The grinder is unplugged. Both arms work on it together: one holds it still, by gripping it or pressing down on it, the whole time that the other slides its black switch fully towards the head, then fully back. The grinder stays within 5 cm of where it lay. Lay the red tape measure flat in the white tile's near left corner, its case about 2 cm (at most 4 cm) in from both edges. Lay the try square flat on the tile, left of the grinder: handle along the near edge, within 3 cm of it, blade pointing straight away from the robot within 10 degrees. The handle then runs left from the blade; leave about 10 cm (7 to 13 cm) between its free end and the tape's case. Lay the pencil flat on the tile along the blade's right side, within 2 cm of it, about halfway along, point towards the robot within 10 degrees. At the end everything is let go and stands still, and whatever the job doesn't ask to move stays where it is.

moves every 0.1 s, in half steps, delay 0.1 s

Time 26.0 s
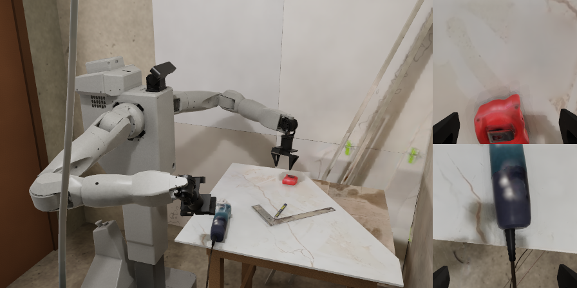C520 R484687557525577559597486478080e363654526 L578700692490598486423501563076e512641781 E500540

L550494554499482503506
L533494534499488503500
L528498529499490503506
L525498528499490503505
L528498529498490501500
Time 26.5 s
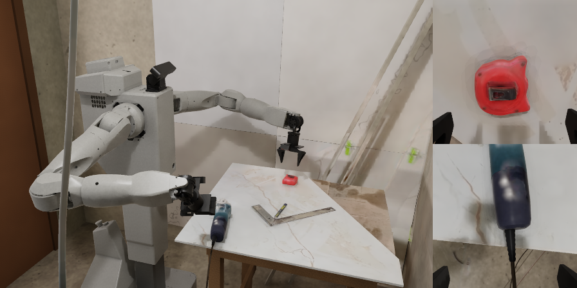C520 R484687557525577559596486478080e362654526 L588699703490598484414500552086e511640782 E500540

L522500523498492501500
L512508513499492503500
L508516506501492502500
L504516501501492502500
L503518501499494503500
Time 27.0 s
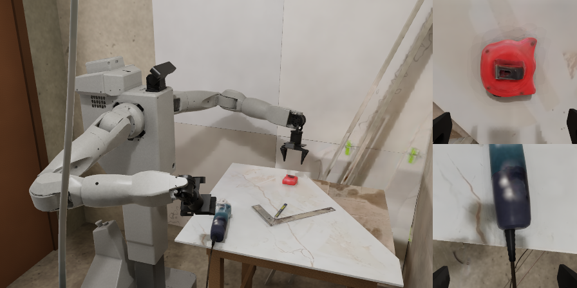C520 R484687557525577559596486478080e362654526 L593699707491598482411500545087e511640782 E500540

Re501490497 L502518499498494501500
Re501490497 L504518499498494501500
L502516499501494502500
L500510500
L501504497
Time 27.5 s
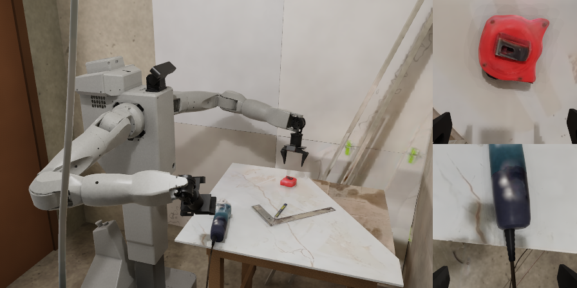C520 R484687557525577559596486478080e362653525 L593703708491598481409500541087e511642783 E500540

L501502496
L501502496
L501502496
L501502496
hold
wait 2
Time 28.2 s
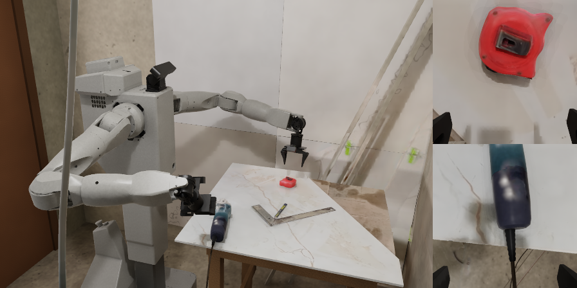C520 R484687557525577559596486478080e362653525 L593703708491598481409499540087e511642782 E500540

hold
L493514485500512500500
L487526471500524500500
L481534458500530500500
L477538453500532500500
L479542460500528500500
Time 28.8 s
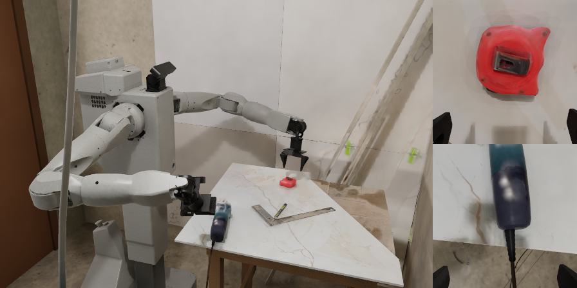C520 R484687557525577559596486478080e362653525 L591707702489598482416500554087e513644779 E500540

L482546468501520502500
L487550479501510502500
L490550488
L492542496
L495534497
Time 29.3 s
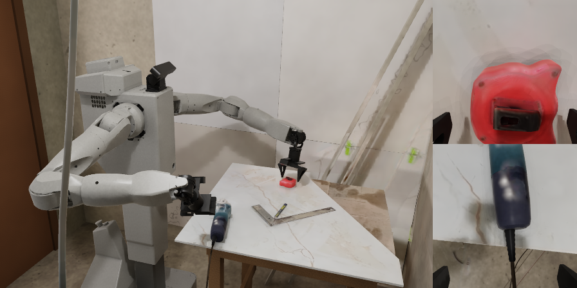C520 R484687557525577559596486478080e362653525 L588718696486598483422500563087e514648775 E500540

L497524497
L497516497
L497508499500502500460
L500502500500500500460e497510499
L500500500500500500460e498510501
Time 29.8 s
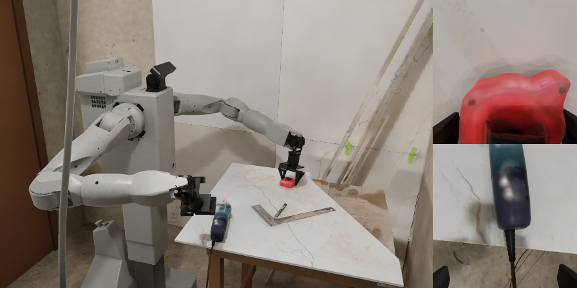C520 R484687557525577559596486478080e362653525 L587723695486598484423499563072e514650774 E500540

L499506503500500500460
L500502500500500500460
L500502500500500500460
L502482499
L502464499
L501452502
